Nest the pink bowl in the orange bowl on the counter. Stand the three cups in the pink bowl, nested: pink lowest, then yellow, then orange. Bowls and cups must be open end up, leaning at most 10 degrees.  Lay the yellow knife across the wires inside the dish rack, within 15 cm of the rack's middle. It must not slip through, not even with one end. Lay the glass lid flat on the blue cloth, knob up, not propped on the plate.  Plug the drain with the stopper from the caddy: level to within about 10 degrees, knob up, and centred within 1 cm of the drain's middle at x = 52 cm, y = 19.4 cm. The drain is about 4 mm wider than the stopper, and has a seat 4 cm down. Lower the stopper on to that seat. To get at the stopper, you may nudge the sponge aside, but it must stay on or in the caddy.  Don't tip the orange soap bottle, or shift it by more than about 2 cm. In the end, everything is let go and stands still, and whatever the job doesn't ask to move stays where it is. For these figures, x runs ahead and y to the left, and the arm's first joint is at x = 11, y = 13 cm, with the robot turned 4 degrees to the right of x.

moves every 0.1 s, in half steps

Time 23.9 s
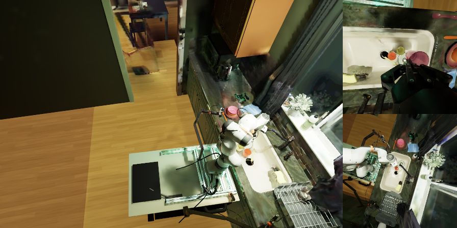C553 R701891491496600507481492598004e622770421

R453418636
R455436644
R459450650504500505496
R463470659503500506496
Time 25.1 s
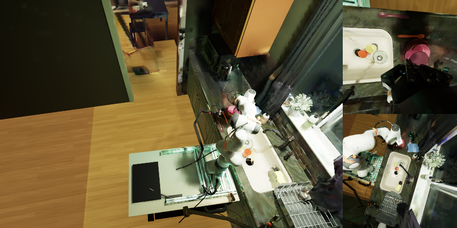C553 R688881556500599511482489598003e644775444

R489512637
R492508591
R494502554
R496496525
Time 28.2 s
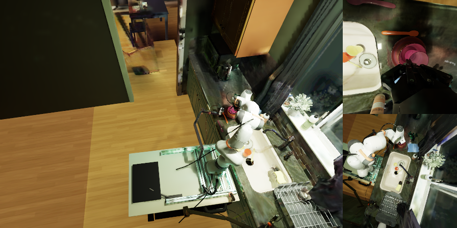C553 R688900572496599512481487597003e659786459

R501494494
R501494494
R500494496
hold
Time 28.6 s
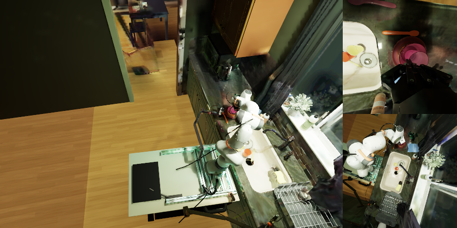C553 R688899571497599512481487597003e658786459

hold
hold
hold
hold
R499502502499500502521
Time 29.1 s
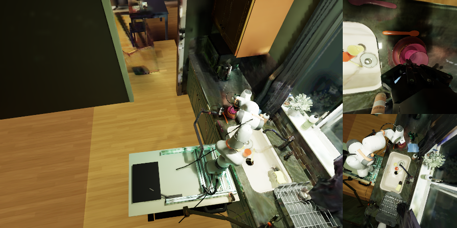C553 R688899571497599512481487597004e658785458

R499504502499500502521
R499504502499500502520
R499504502499500502510
R499504502
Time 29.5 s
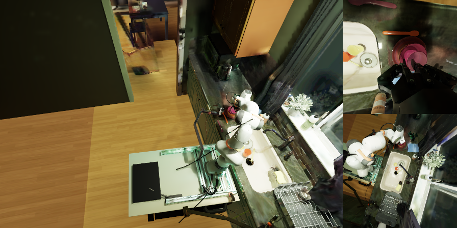C553 R688899571497599512481487597025e658785458

R499504502
R499504502
R499504502
R499504502
R499504502
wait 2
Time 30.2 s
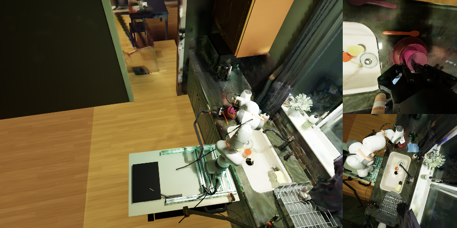C553 R687900571496599512481487597024e658786459

hold
hold
R501498503
R501498503
hold
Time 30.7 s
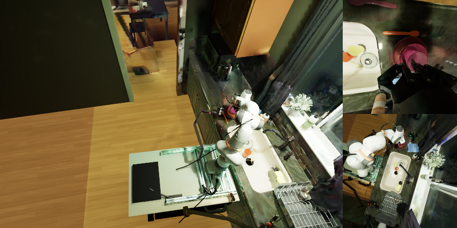C553 R688900571496599512482488597024e658786459

hold
hold
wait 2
R500470500
R500440500
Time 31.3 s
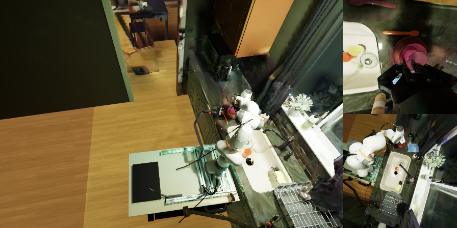C553 R688899571496599512482488598024e658785458

R498396490
R498362478
R497408433
R499466391
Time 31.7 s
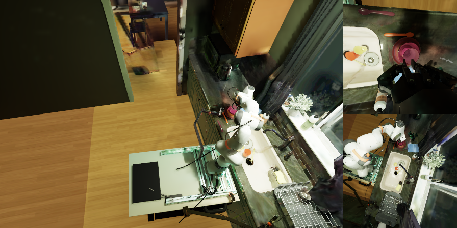C553 R688884570495599512484487598024e654782454

R502536356
R503580336502496496500
R504596335505496496505
R504598335506496494505
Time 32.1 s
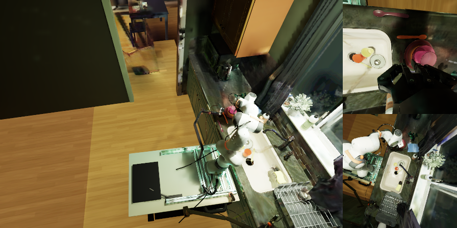C553 R689894552493599512483487598028e649777446

R506592336504498493505
R508586335505498491500
R510584336505498491500
R510582336505498491500
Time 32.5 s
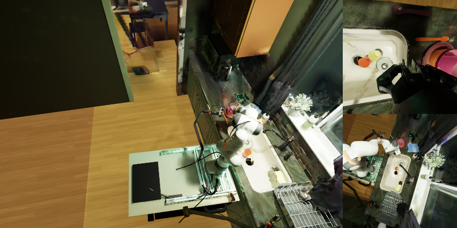C553 R689909531492599513484486598030e646775442

R513580335505498491500
R517578335503496490500
R525572332503496490500
R533566332503496490500
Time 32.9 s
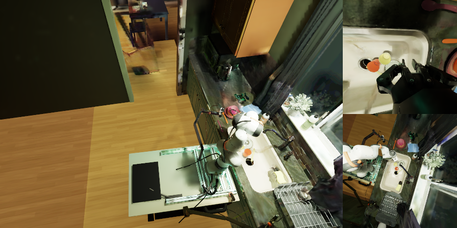C553 R691922510492599514484485598030e647774439

R545550329503498490500
R556538330503498490500
R574528343503496490505
R587522354501496489505
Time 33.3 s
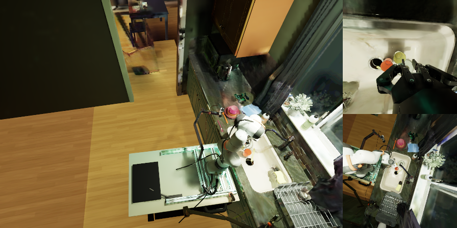C553 R699929489492599515484484597034e651775437

R570562397500496491500
R548606435499496493500
R521630473500496496500
R507638495
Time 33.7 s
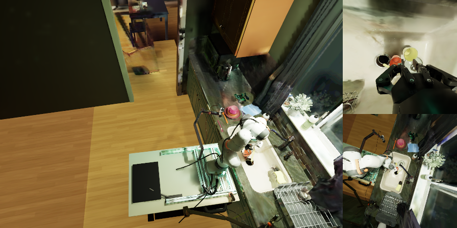C553 R706940479494599515484484597035e661779438

R505600503
R508560502
R513526498501498494500
R514504494502498492500
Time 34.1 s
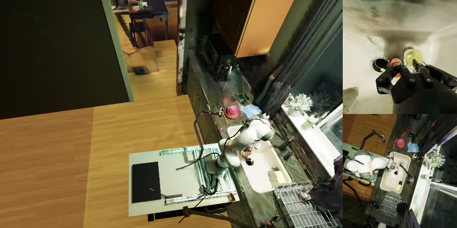C553 R706951481493599515484484597035e674787442

R512494490500498491500
R506494489500498496500
R499498488
R497498489
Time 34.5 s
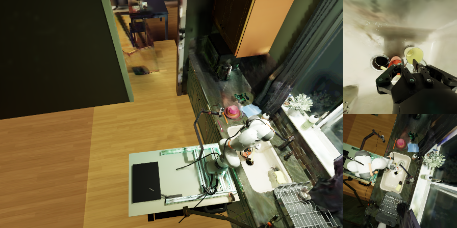C553 R707950480495599516483483597035e675787441

R495498493
R494498494
R496496498
R498496499
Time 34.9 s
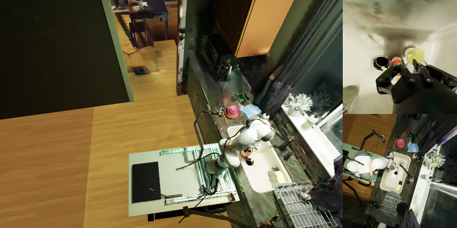C553 R707951479495599516482484597035e675787441

R500496500
R500496500
R500496500
hold
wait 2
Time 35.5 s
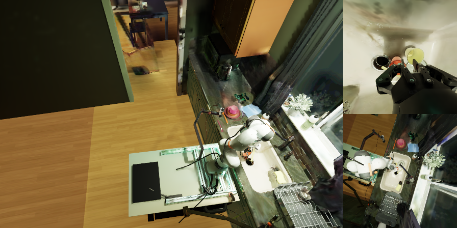C553 R707950479496599516482484597035e674787441

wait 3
R493518505
R488536510
R487550511497500501500
R492560511
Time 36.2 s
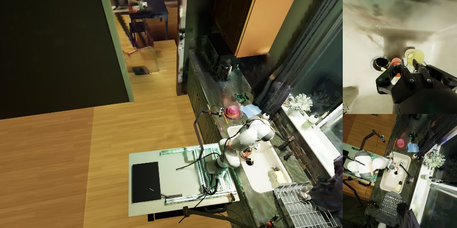C553 R705952479495599515481484597035e676788442

R496560512
R504558514
R509548514
R511540513
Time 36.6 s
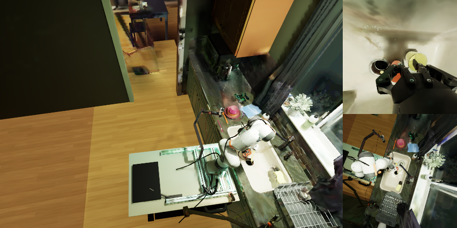C553 R703957480495599514482485597035e680792444

R512530511
R512524511
R510520510
R511520508
